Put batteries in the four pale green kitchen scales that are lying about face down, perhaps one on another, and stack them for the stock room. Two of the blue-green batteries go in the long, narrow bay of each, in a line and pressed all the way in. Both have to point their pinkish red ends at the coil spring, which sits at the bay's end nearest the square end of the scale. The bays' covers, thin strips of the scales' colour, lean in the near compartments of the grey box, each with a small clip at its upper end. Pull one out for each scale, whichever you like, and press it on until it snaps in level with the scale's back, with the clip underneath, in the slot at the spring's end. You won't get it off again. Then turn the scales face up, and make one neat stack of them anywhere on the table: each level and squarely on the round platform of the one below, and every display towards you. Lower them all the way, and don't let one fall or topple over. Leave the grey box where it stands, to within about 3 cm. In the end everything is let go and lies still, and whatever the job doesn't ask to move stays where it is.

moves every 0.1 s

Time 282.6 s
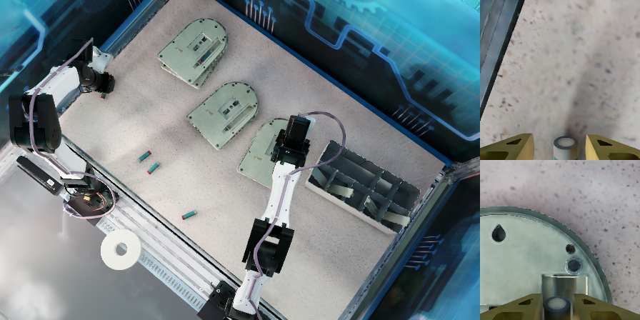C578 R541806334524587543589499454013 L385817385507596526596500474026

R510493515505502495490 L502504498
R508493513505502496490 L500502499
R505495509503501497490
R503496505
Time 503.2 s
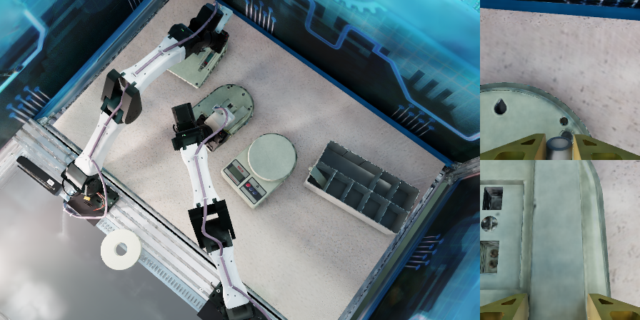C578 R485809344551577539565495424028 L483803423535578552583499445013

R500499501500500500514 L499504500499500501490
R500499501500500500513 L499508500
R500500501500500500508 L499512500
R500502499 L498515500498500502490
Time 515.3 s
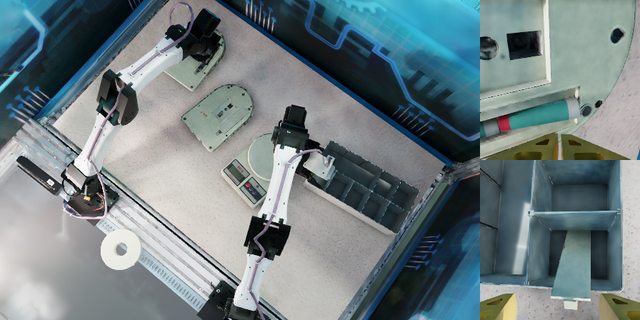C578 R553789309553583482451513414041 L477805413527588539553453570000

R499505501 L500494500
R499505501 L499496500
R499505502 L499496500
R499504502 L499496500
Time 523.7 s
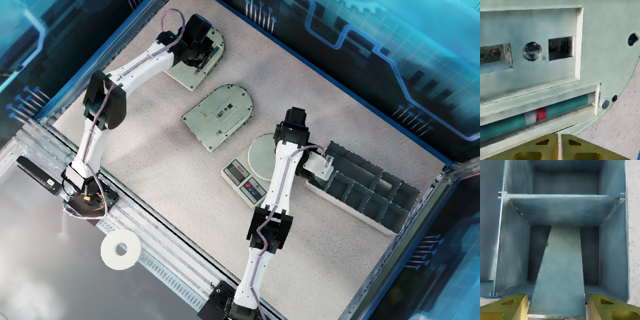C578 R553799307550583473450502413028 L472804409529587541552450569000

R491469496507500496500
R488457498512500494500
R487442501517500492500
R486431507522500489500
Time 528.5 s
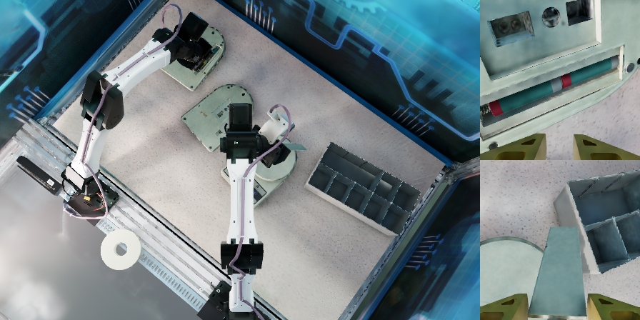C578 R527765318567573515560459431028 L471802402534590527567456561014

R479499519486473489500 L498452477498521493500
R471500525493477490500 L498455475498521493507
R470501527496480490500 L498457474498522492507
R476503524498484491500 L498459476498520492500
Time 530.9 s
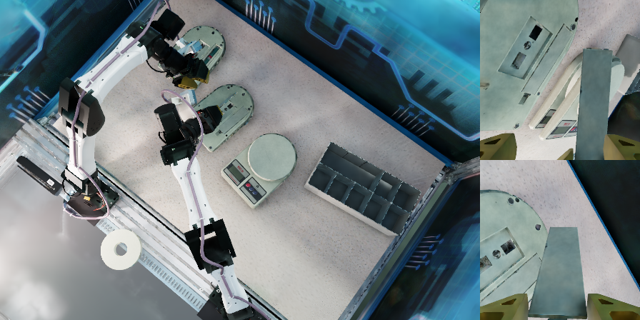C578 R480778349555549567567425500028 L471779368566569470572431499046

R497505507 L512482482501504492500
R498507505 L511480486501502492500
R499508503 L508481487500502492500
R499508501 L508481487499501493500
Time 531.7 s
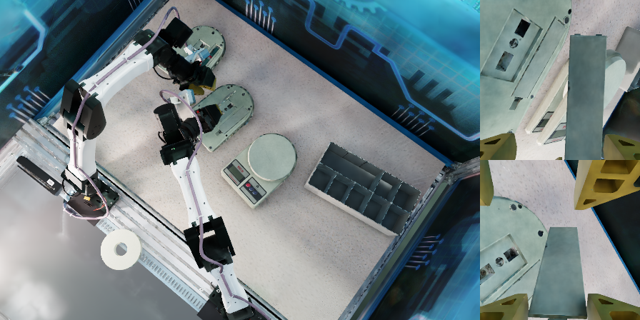C578 R480780351555547568566425499028 L475781365567568469570429497046

L502477491499501494500
L502477491499501494500
L502477491499501494500
L501480492499501495500
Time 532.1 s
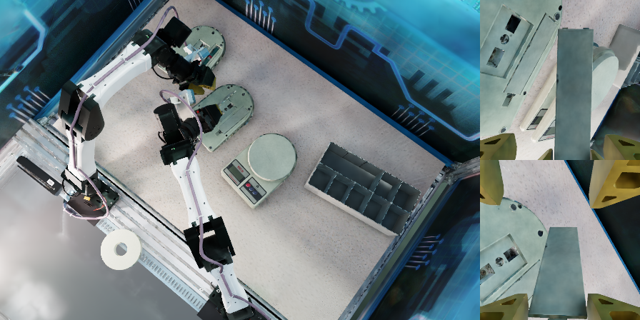C578 R480780351555547568566425499028 L475777364569565469568427496046

L501487493499501497500
L501496496
L500503498
L499504500
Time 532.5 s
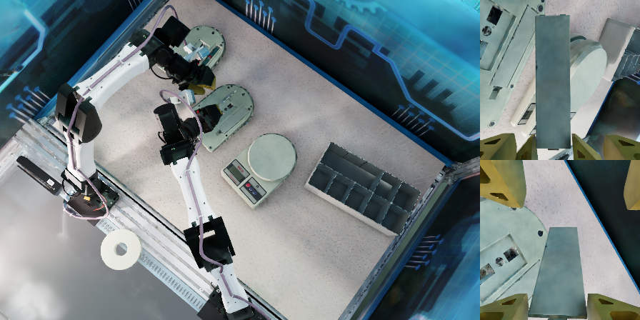C578 R480780351555547568566425499028 L476774362571563468566425496046

L499504500
L499504500
L499504500
L499504500
L499504501
L499503501
L500504501
L500503501
L500503502
L500503501
L500503502
L500503502
L500503502
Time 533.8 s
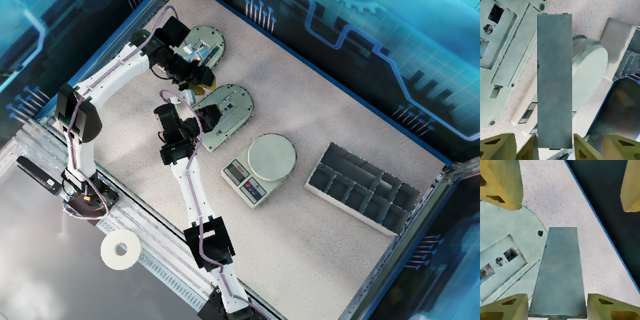C578 R480780351555547568566425499028 L476775362570563468566425496046

L500502501
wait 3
L508508497
L514514494
L518519492
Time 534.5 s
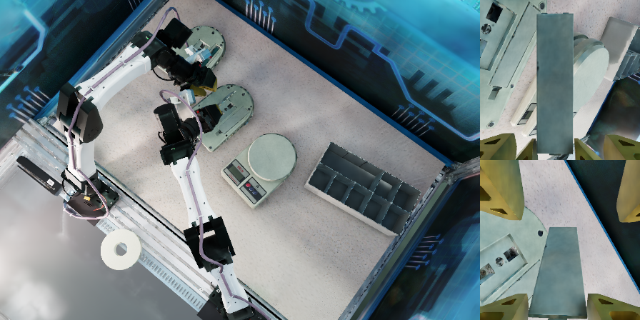C578 R480780351556547568566425499028 L477776361570563467566425496046

L515518494
L513517498
L511515501
L511514501
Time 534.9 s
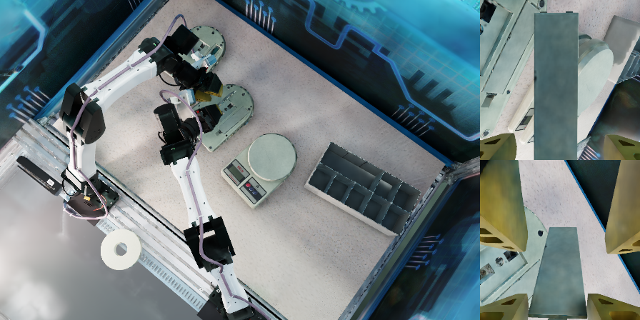C578 R480780351556547568566425499028 L481780359569564466567425497046

L511514499
L510513498
L509513499
L509513500
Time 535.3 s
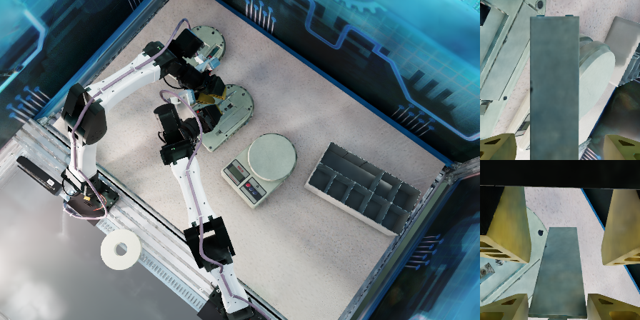C578 R480780351556547568566425499028 L483782358570564466567425497046

L509513500
L507511500
L505509500
L503507501
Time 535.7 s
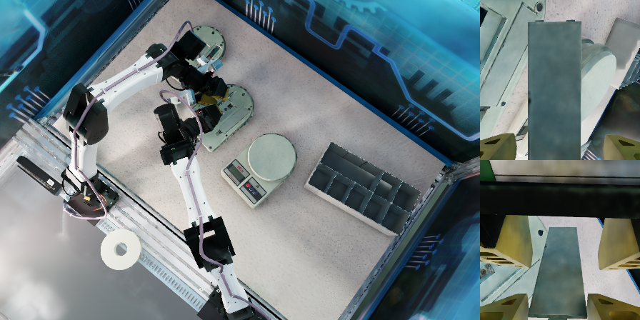C578 R480780351556547568566425499028 L484783357570564466566425497046

L503507501
L502506501
L502506501
L502505501
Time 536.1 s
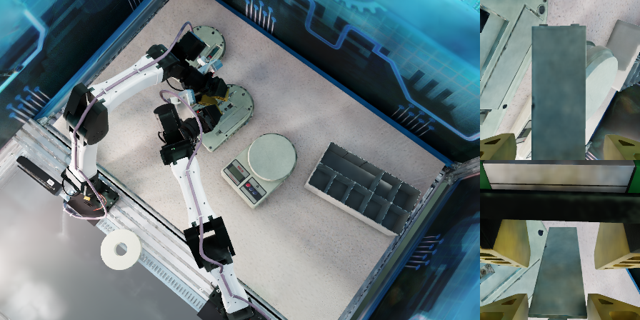C578 R480780351556547568566425499028 L485785358570564467567426497046

L502503501
L501502500
L500501500
hold
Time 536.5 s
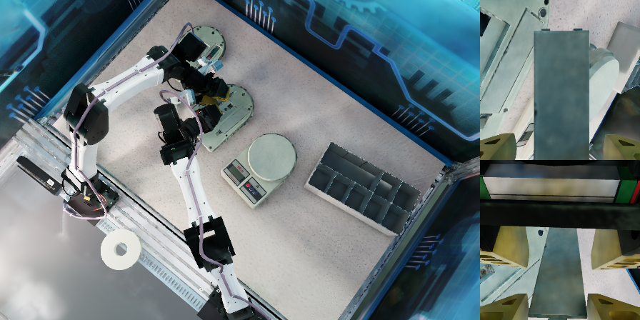C578 R480780351556547568566425499028 L485785358570564468567425497046

hold
hold
L500499500500500500478
L500499500500500500478
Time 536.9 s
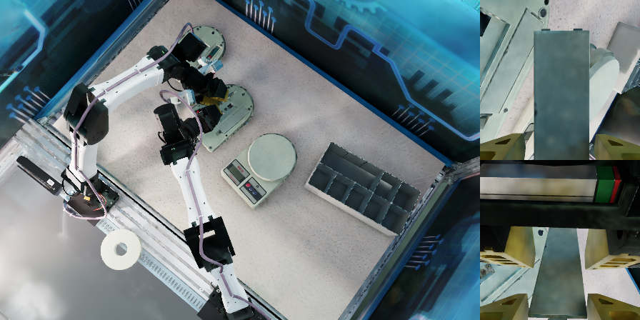C578 R480780351556548568566425499028 L485785358570564468567425497032

L500499500500500500489
hold
hold
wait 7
R500500501500500500516
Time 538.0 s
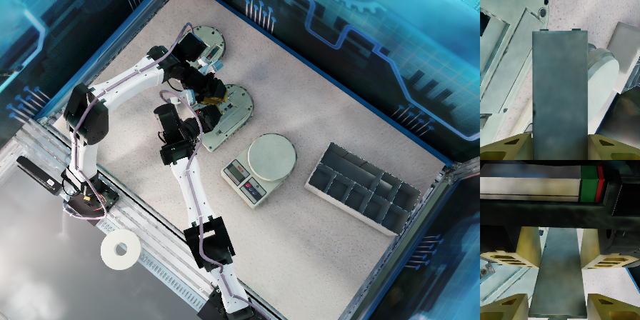C578 R480780351555548568566425499030 L485785358570564468567425497028

R500500501500500500516
R500500500500500500511
R500500501
R500500501
R500500501
R500500500
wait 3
R493492490
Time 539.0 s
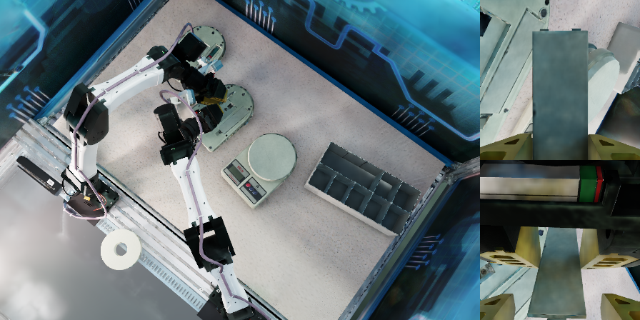C578 R480780351556548568566425499043 L485785358570564468567426497028

R485485479
R478478470
R488472461500502503500 L494493503
R504469456500504505500 L488487507
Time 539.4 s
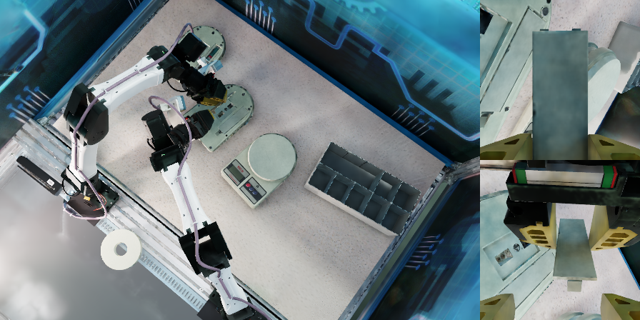C578 R473777344554549568566425501043 L484785357569564467567426497028

R519472457499506506500 L485483508
R529483459498509507500 L486481516504501499500
R534496460496510508500 L488481520507502500500
R538506460494510509500 L491482522510502501500
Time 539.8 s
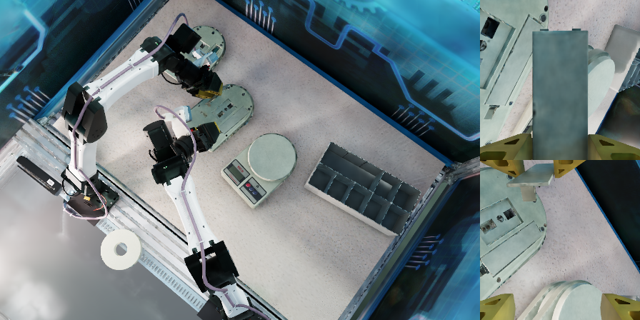C578 R479771332557552564570429496043 L482779362570565470567426494028

R538510459494510511500 L492497524513503504500
R535508459495510513500 L489512524514502507500
R532506460496510514500 L489521525515502509500
R531507460496509515500 L489522528517502509500
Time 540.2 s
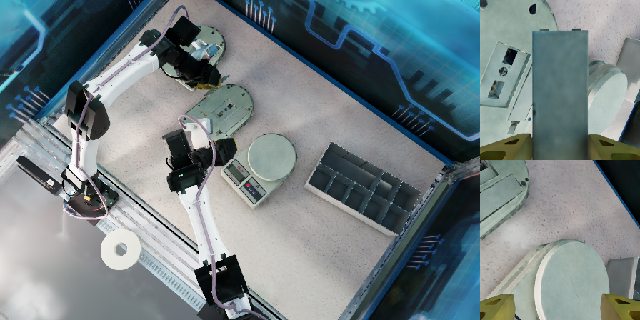C578 R491773322558560555575435491043 L480781368565572477570431483028

R532509459496509515500 L490519530519503508500
R531511459496509515500 L491517532520503508500
R529511459496510515500 L491516533520503508500
R528511460497510516500 L491516535520503508500
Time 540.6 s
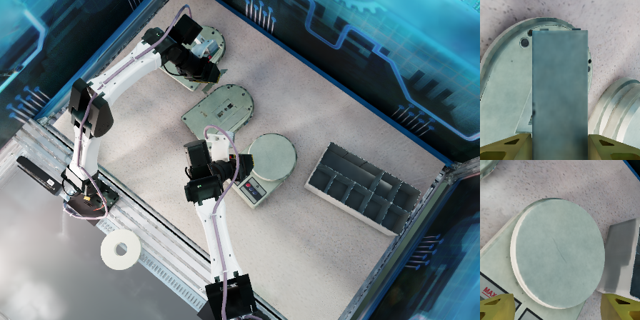C578 R502774311557567547581444483043 L478786375559580487575441470028

R527511459497509516500 L491517535520503508500
R528512459497509516500 L492516536520503509500
R527512459497509516500 L493515538521503509500
R525512460498509516500 L494514539521503508500
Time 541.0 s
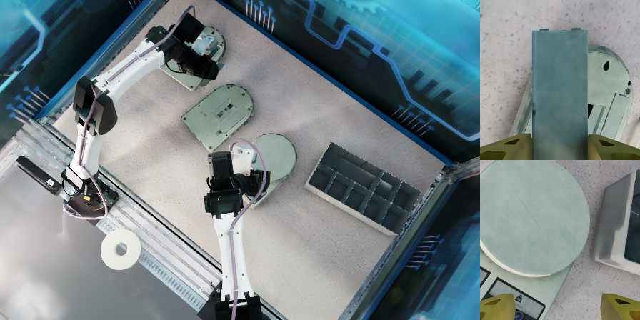C578 R513776300553574540585454474043 L476791382550587497578453459028

R524513460498509516500 L494514539521503508500
R523513459499509517500 L494514540521503509500
R523513460499509517500 L495513542522503509500
R522514460499509517500 L495512542522504510500
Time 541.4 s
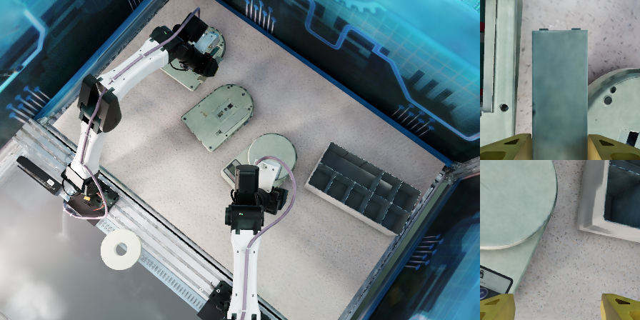C578 R524777289549580534585464462043 L474797389541591509580468450028

R521514461500509517500 L494512542521504510500
R519515462500508517500 L495511541521504510500
R518514462501507517500 L495514540520503510500
R516514464502506517500 L495516539520503511500
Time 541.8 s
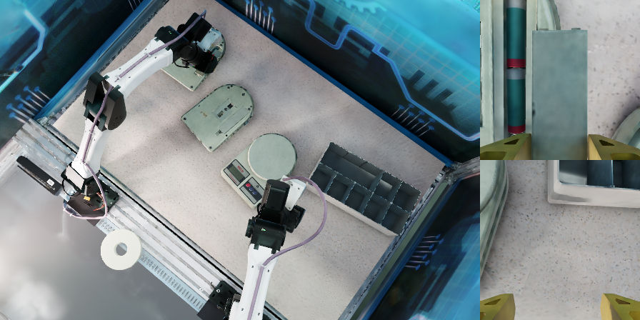C578 R535780278543586529582476448043 L472802397532593520580484442028

R513513467502505516500 L496516538519503510500
R504511477501501513500 L497511532515502507500
R501510482501499512500 L500502525512501504500
R499510484501498511500 L502496519510500501500
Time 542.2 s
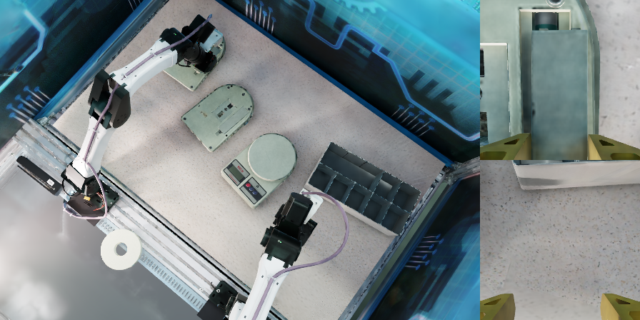C578 R541781270538589527579485441043 L470807402525593527579496439028

R500510482501499510500 L503493517508500499500
R498509483502499509500 L503494514507500499500
R495508487502498508500 L502495513506499499500
R495507489502498508500 L503495513506499499500
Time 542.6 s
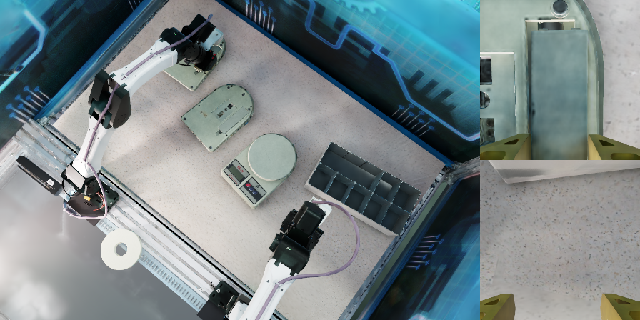C578 R544782266535590527577489437043 L471807403525592529579498439028

R495507490501497507500 L502495511505499499500
R495507490501497507500 L502497508504499499500
R495507490501497507500 L500500505
R493507491501497507500 L499502502
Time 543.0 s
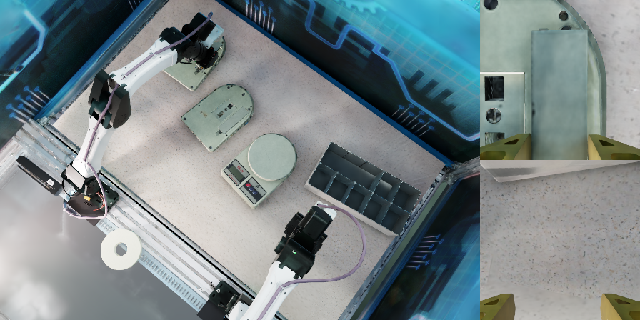C578 R547783264533591527576492435043 L472805406526590534579500439028

R491507493501497506500 L498503500
R489507496501496506500 L498503499
R489507497501496505500 L498503498
R489506496501496505500 L498503498
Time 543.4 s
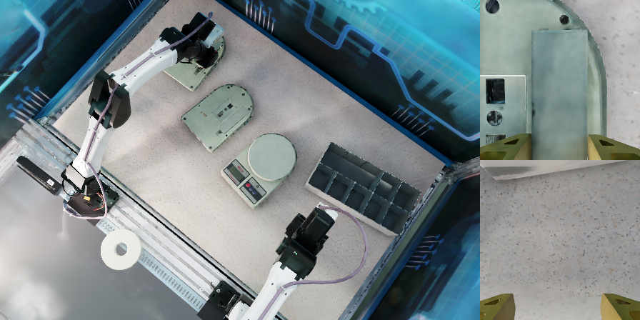C578 R546783263532591527576493435043 L472805406526590534579500439028

R490506496501496504500 L498503498
R492504497501497504500 L498503498
R494501499501498502500 L498503498
R497500500 L498503498
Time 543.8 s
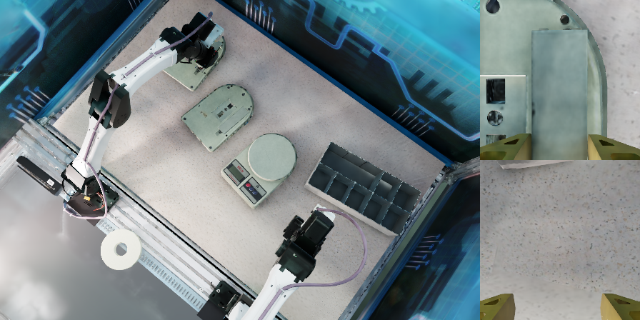C578 R544784263528592529578496437043 L472805406526590534580500439028

L498503498
L498503498
L498503498
L499502498
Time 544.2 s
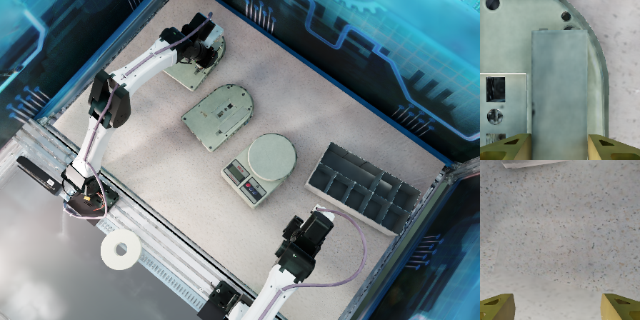C578 R544784263527592529578496437043 L471806406526591534580500439028

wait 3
L499504499499500500500
L499507499498500501500
L499508499
L500509499498500501500
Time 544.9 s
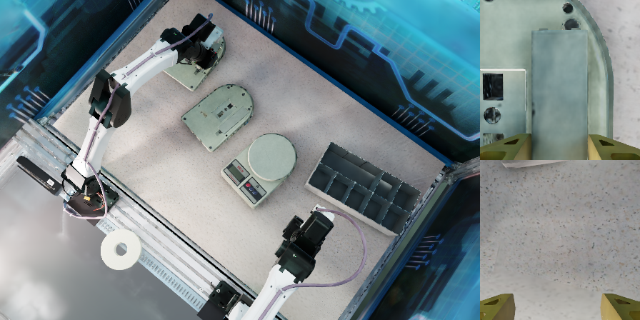C578 R544784263527592529578496437043 L471808406525591533580500440028

L500509499
L500506499
L500503499
hold
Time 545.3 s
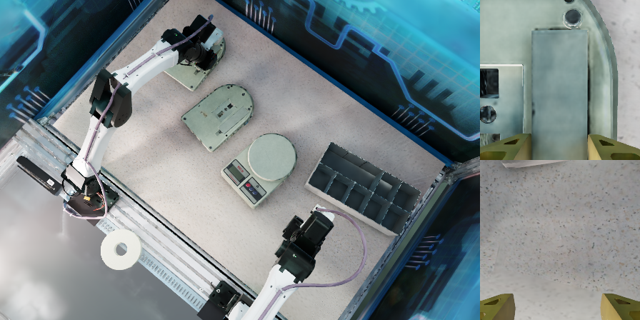C578 R544784263527592529578496437043 L470809405524592532580500440028

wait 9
L501501501
L502501501
hold
hold
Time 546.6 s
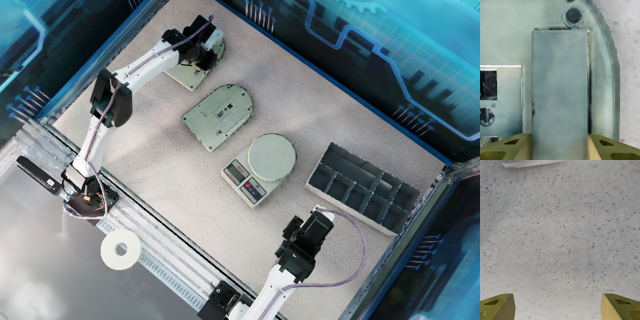C578 R544784263527592529578496437043 L471810406524592532580500440028

L501497500
L501497500
L501497500
L501497500
L501497500
L501497500
L501497500
L501497500
L501497500
L501498500
L501497500
L501497500
L501497500
L501498500
L501498500
L501498500
L501498500
L501498501
L501498501
L501498500
hold
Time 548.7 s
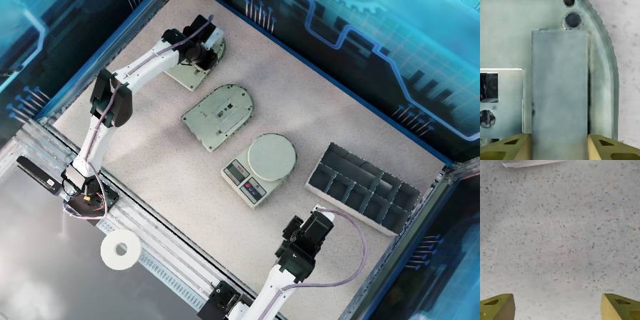C578 R544784263527592529578496437043 L471810406524592532580500440028

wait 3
L501500498
hold
hold
L500500499499500501513
L500500499499500501513
L500500499499500501509
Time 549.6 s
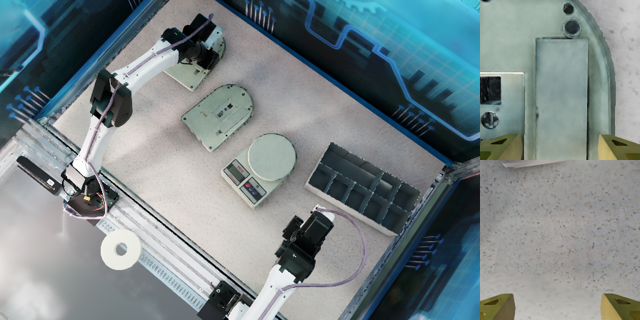C578 R544784263527592529578496437043 L471808406525591533580500440040

L499505498
L498507497
L499506498
L499505499
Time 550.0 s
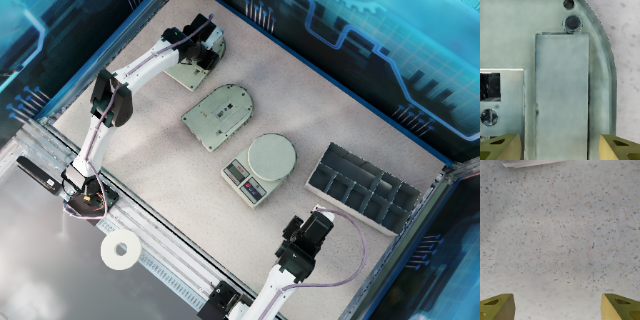C578 R544784263527592529578496437043 L471809406524592531580500440041

L500503499
hold
hold
L497488495498500501500
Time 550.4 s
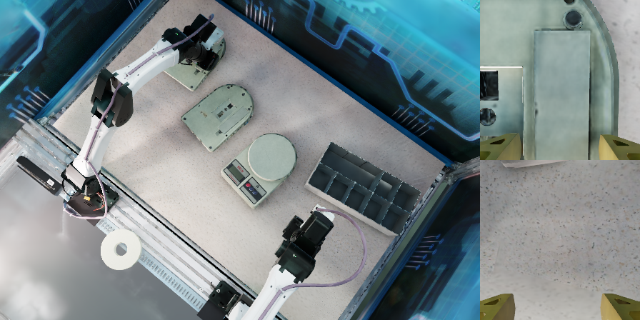C578 R544784263527592529578496437043 L471809406523592531580500440041

L493476489496500502500
L490475486495500503500
L489481484494500504500
L488486483494500504500
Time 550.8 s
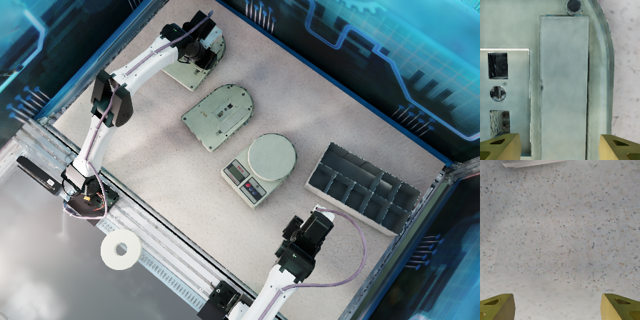C578 R544784263527592529578496437043 L468805403520594527580500440041

L490486485495500503500
L492486487496500502500
L493484489496501502500
L495482490497501501500
